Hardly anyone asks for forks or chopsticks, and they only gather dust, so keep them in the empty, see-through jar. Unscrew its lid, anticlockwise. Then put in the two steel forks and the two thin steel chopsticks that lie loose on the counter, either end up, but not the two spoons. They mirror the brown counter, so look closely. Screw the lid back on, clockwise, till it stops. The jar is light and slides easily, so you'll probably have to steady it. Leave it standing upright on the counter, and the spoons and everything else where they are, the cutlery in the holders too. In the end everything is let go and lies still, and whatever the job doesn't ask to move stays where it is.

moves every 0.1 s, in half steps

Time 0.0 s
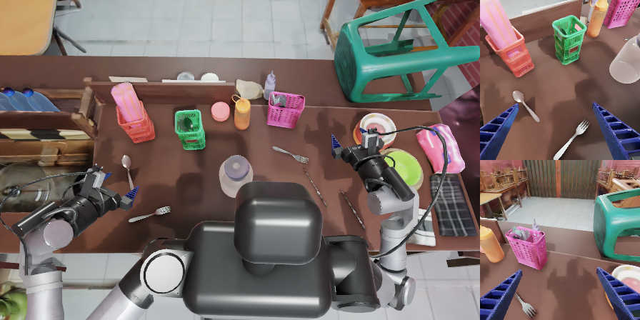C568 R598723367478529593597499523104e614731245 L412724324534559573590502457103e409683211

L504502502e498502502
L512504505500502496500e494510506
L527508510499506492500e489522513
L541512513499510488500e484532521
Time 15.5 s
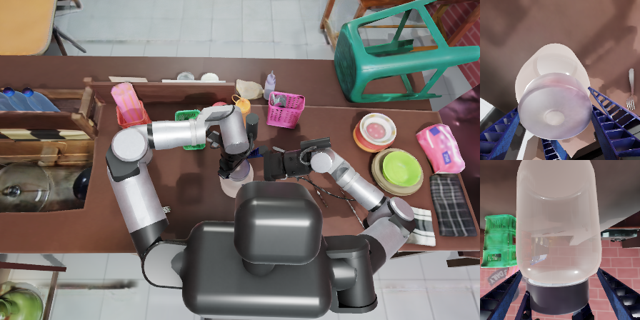C568 R508750339414551502497500400103e617717290 L503745340500600500566500575089e440665324

R530446500 L502464500
R534436501 L500458502
R540428501502500502460 L500450504
R542422501502500500460 L500446504
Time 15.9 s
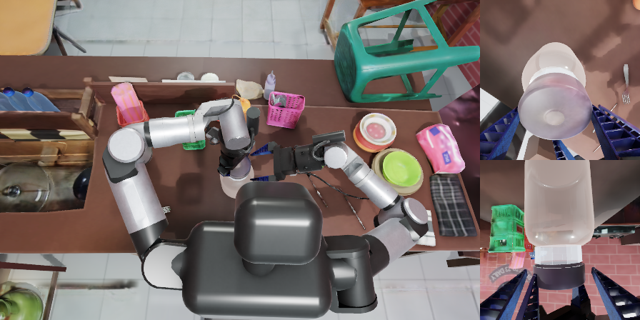C568 R516737339414550502497499400080e622711289 L503737340500600499566501575089e440661323

R524452500500500500460 L500466504
R506482500502500500462 L500488502
R500498498500500500474
R500498500500500500489
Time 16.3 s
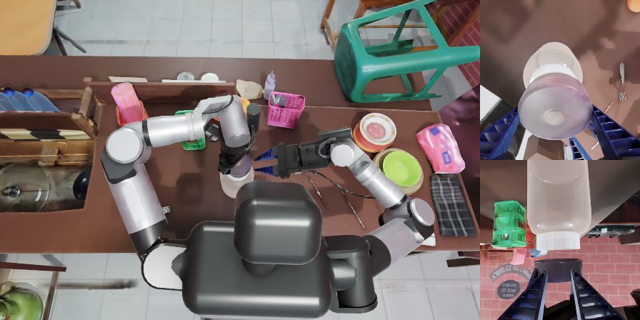C568 R518733339414550502497500400033e624708288 L503734340500600500566500575089e440660322

hold
hold
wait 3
L488498501500498500490
L476498502500494500490
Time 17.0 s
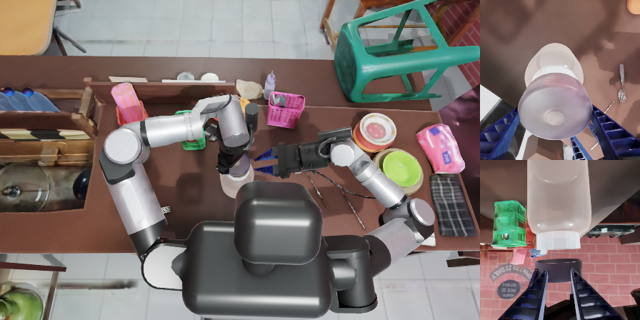C568 R518733339414550502497500400033e624708288 L502734340500600500565500576089e438660322

L470500500500492500490
L470502498500494500490
L472502500500494500490
L472502500500492500490
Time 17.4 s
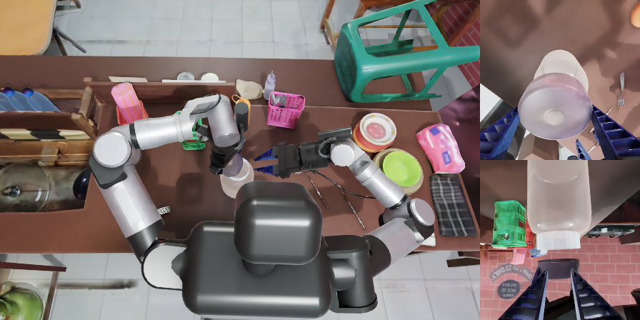C568 R518733339414550502497500400033e624708288 L496733340500600501561499579089e433659319

L470502500498492500490
L478504500
L478506500500494500490
L474508500500492500490
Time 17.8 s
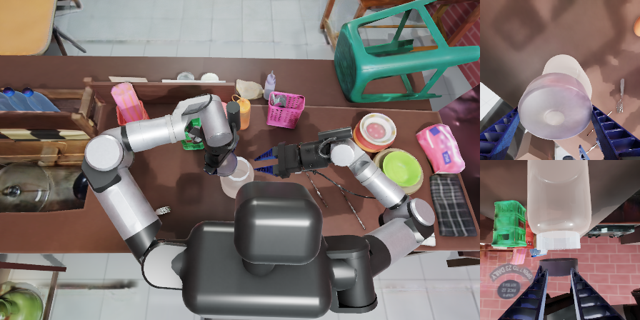C568 R518733339414550502497500400033e624708288 L491733341501600500557500582089e429659317

L470510500500492502490
L470510500500492502490
L472510500500492500490
L470510500500492500490
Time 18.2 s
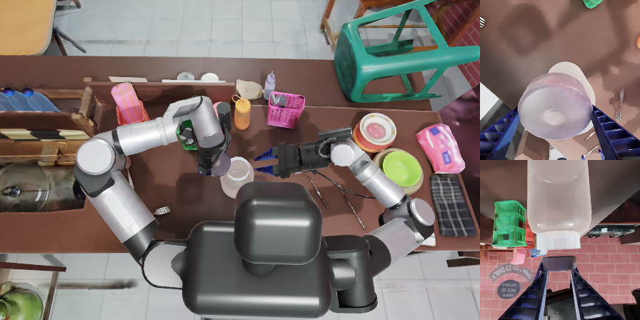C568 R518733339414550502497500400033e624708288 L485735341500600500553500585089e424659315

L470510500498492500490
L480508500498494500490
L482512499500494500490
L478518500500492500490
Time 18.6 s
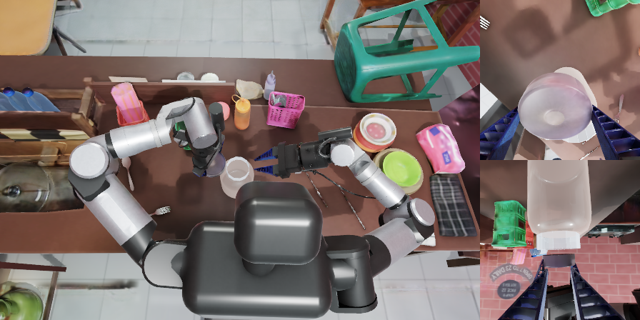C568 R518733339414550502497500400033e624708288 L481736341500600500548500588089e421660313

L474520500500490500490
L474520500500490500490
L474520500498492500490
L474520500498492500490
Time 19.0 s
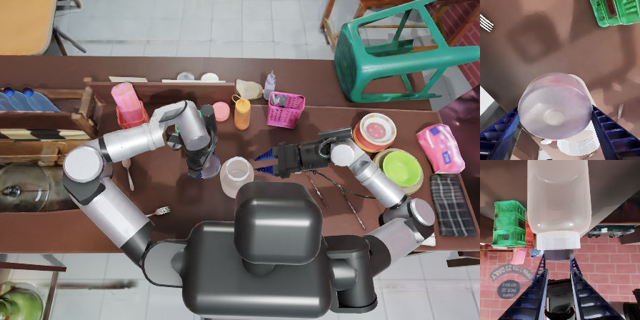C568 R518733339414550502497500400033e624708288 L476740341500600500543500591089e417661310

L474520500500490500490
L482514499500492500490
L486518499500494502490
L486522501500494500490
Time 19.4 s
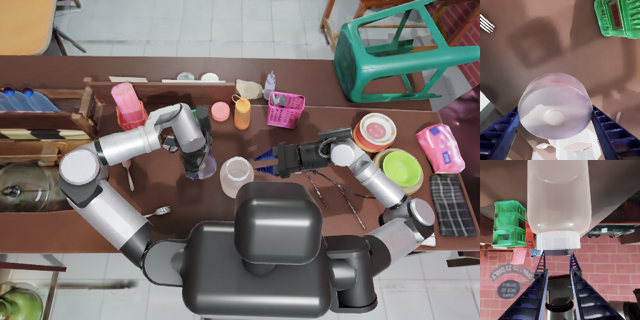C568 R518733339414550502497500400033e624708288 L472743341500600501537499593089e415662309

L482528497498492500490
L480528500498490500490
L482528499500492500490
L482526499500492500490
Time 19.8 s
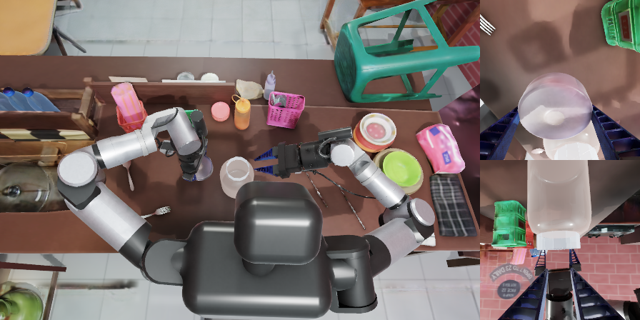C568 R518733339414550502497500400033e624708288 L469748341500600500532499595089e412664307

L482526497498492500490
L486520499500494502490e492516497
L488522499500494502490e492518499
L492526499500494500490
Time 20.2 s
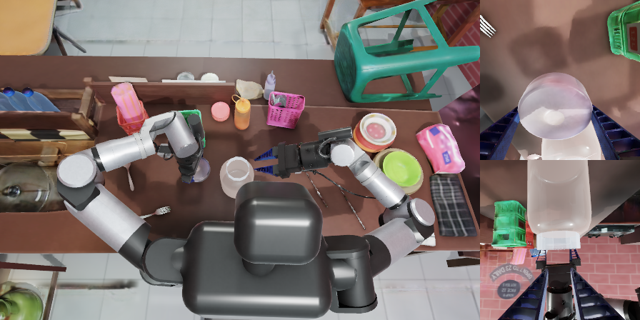C568 R518733339414550502497500400033e624708288 L466752341500600500527500596089e411666307

L492530499500492500490
L490530497498492500490
L490530497498494500490
L488530501500492500490
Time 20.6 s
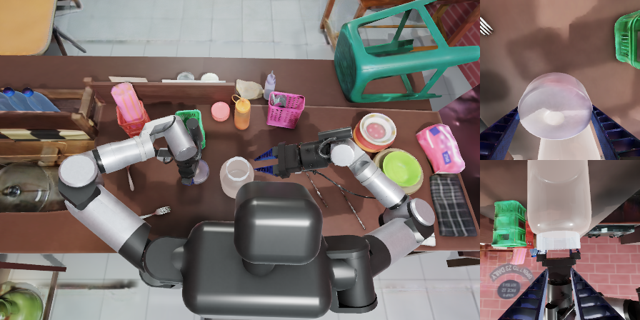C568 R518733339414550502497500400033e624708288 L464758341500600500522500598089e410669307

L488532501500492500490
L490522499
L492522499498494500490
L494528500500492500490
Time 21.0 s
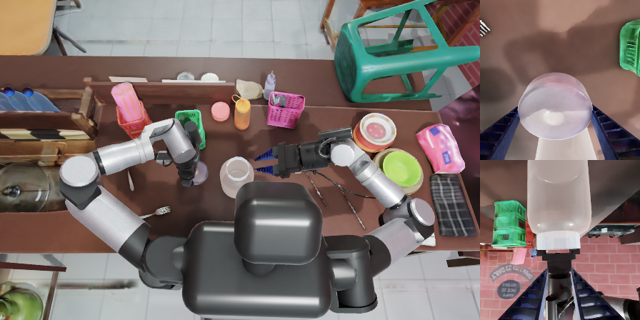C568 R518733339414550502497500400033e624708288 L463762342500600500517500598089e409670306

L494534498500492500490
L496532498
L494532498498496500490
L494532500498492500490
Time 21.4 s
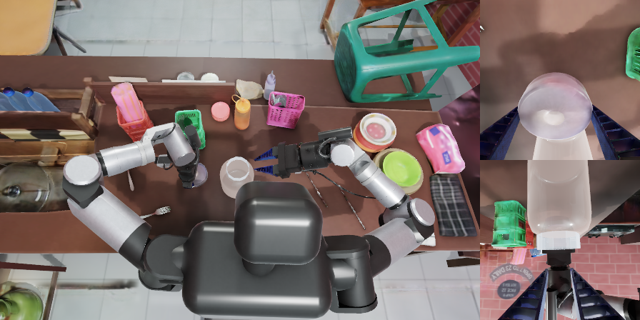C568 R518733339414550502497500400033e624708288 L462768341500600500513500599089e409673307

L494532498500492500490
L496524498
L498524496498496500490
L500526498
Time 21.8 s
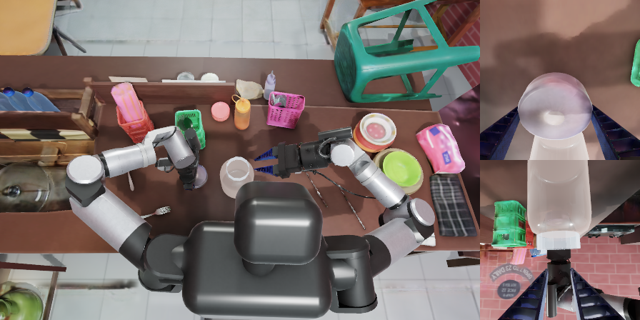C568 R518733339414550502497500400033e624708288 L462773341501600500510500600089e410675307

L496528500500496502490
L496524500500496502490
L498522498500496500490
L498520498
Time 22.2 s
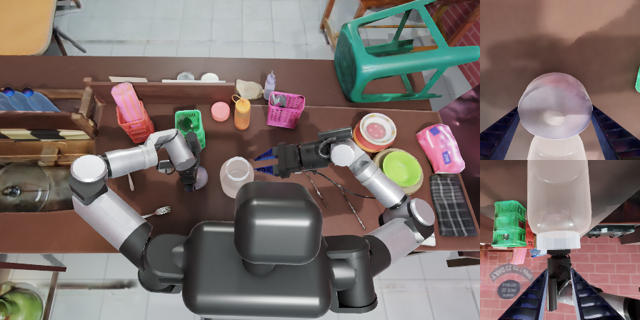C568 R518733339414550502497500400033e624708288 L461777341500600501507499600089e410677308

L498520498498496500490
L498518500
L498516500
L498514500500498500490
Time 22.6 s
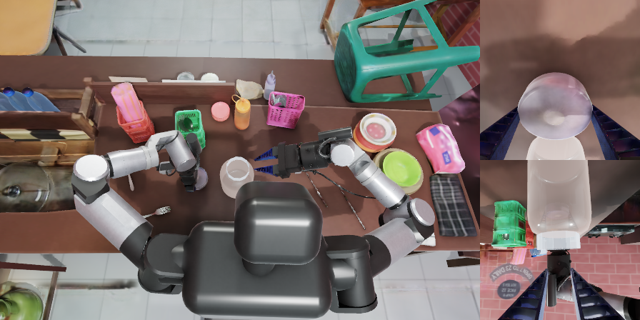C568 R518733339414550502497500400033e624708288 L461780342500600500505500600089e410679309

L498514498
L498514498
L498512498500498500490
L498510500
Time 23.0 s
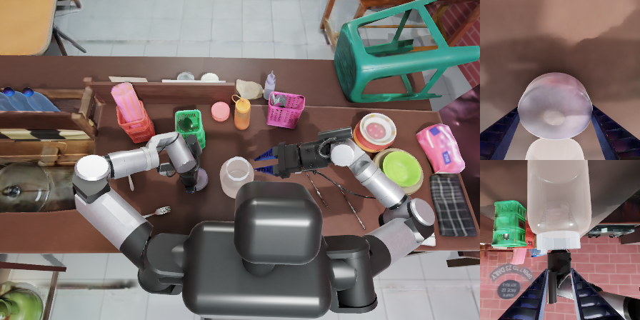C568 R518733339414550502497500400033e624708288 L461782341500600500504500600089e411679309

L498510500
L500508500500498502490
L500508500
L500508498e498514498
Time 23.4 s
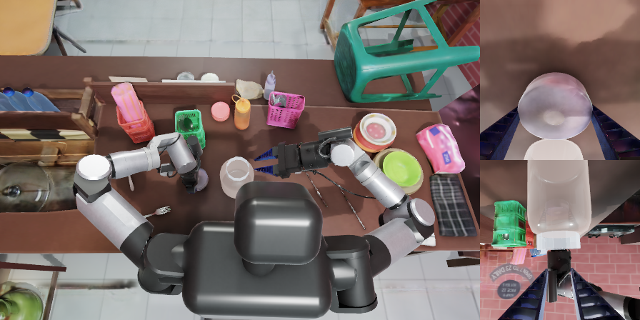C568 R518733339414550502497500400033e624708288 L461783341500600500503500600089e411680309

L498508498e498514498
L500510500
L500508502
L500510500
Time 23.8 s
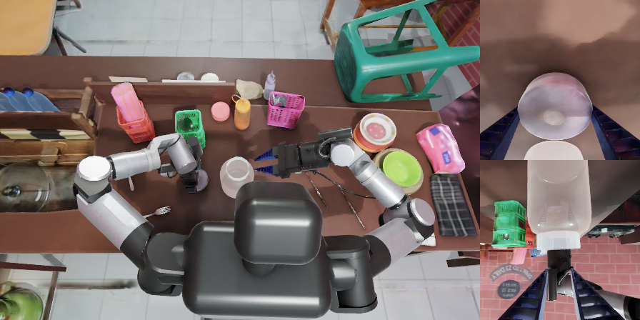C568 R518733339414550502497500400033e624708288 L461784341500600500503500600089e411682309

L498510500
L498510498
L498508500
L500506498
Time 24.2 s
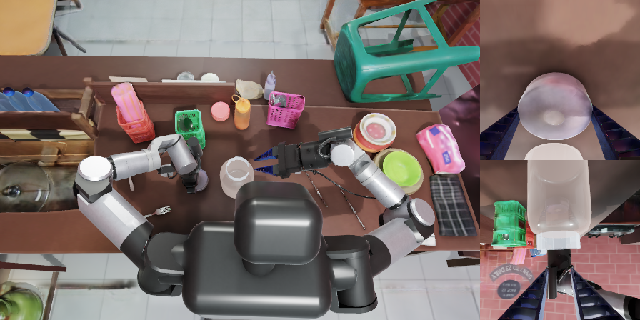C568 R518733339414550502497500400033e624708288 L461785341500600500503500600089e411683309

L500504500
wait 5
L500504500
L500504500
L500504498
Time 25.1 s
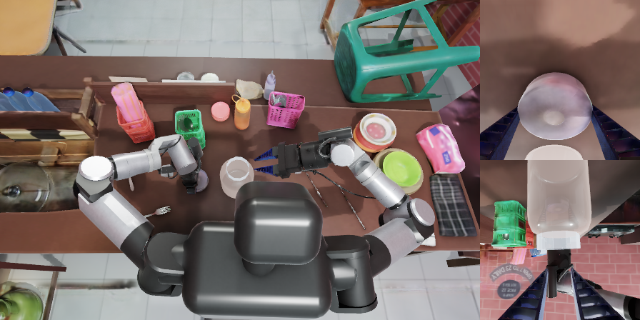C568 R518733339414550502497500400033e624708288 L461786341500600500503500600089e411683309

L500504500
L500504500
L500504500
L500504500
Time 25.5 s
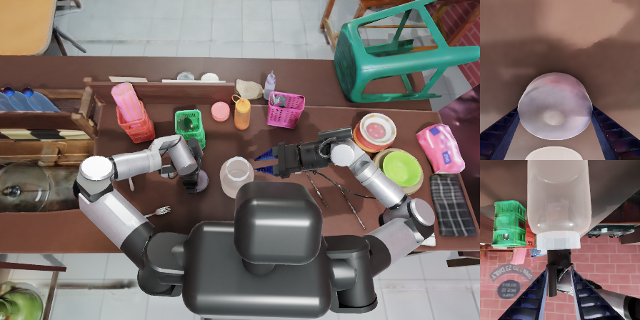C568 R518733339414550502497500400033e624708288 L461787341500600500503500600089e411683309

L500504500
L500500500
hold
L500498500
L500496500
L500494500
L500494500
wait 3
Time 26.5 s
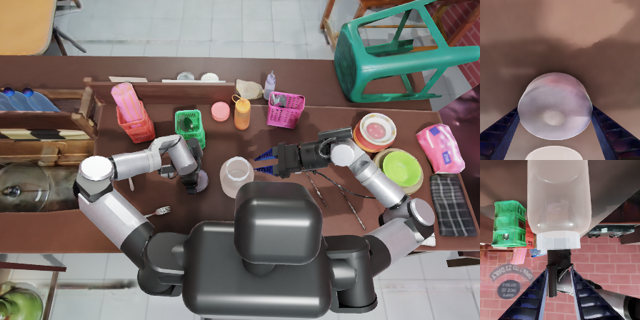C568 R518733339414550502497500400033e624708288 L461786341499600500503500600089e411683309

hold
hold
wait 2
L500500500500500500515
L500500500500500500515
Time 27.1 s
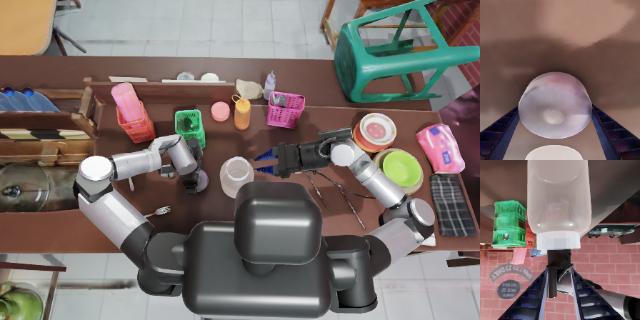C568 R518733339414550502497500400033e624708288 L461786341500600500503500600096e411683309

L500500500500500500511
hold
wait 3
L500488500
L500476500
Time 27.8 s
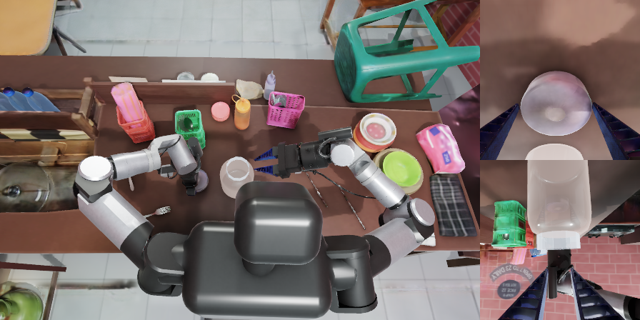C568 R518733339414550502497500400033e624708288 L461785341499600500503500600102e410681308

L500442502
L500416500
L483400493506508500460
L464398479508514501460
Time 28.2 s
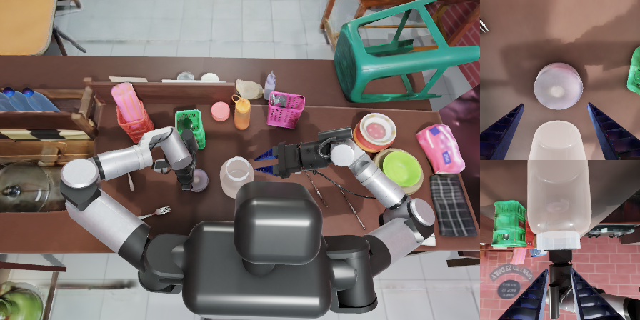C568 R518733339414550502497500400033e624708288 L458768340499600502506498600079e406673303

L439414463512524501460
L428432453516532501473
L453466466510518501485
L491492487
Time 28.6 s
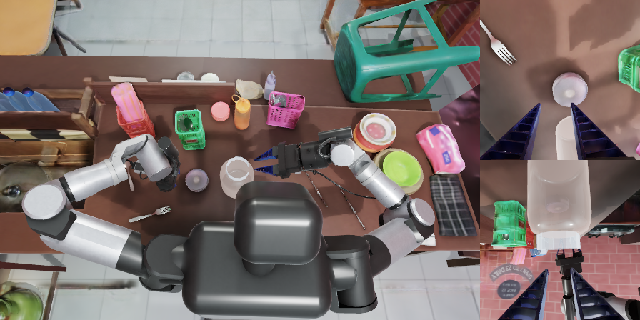C568 R518733339414550502497500400033e624708288 L447756333499600510521491597043e398663287

hold
hold
hold
R504508500498500498500e500500498
R518532499491502489500e502498500
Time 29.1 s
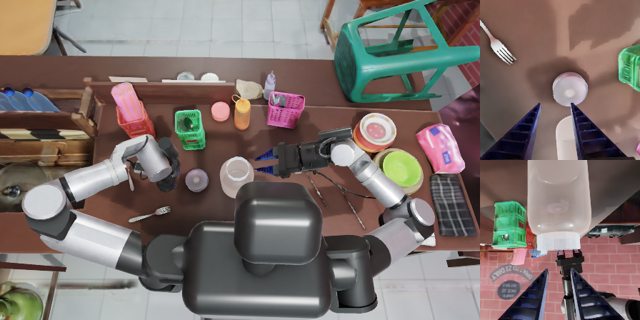C568 R518735339415552502497498400033e624707288 L447756333499600510521490597043e398663287

R536564499480506477500e502494502
R558590499471512466500e502490506
R582610498464516455500e503486508
R608620496460522447500e501484510
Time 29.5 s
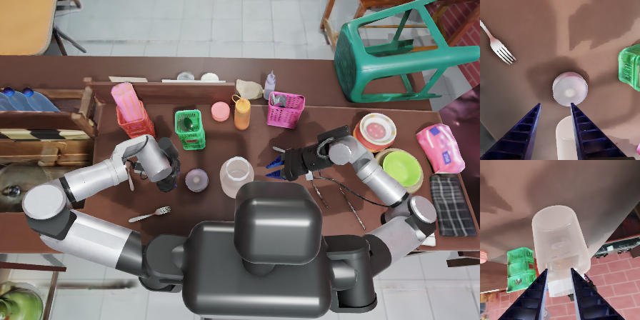C568 R532754339432573496483479404033e624705289 L447756333499600510521490597043e398664287

R632622494457528441500e503482510
R654616490457534435500e503482510
R671600485458540431500e501482510
R679580480462546431500e503480508
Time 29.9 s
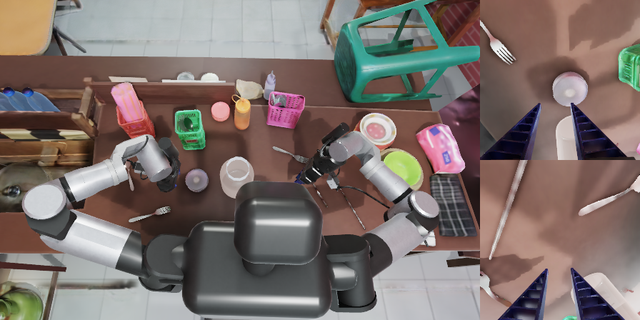C568 R565776336470594483445468422033e625702291 L447756333499600510521490597043e398664287

R681558478469546432500e502480506
R675536474475544434500e502484506
R656518474479542441500e502486506
R629504476486536451500e502488504
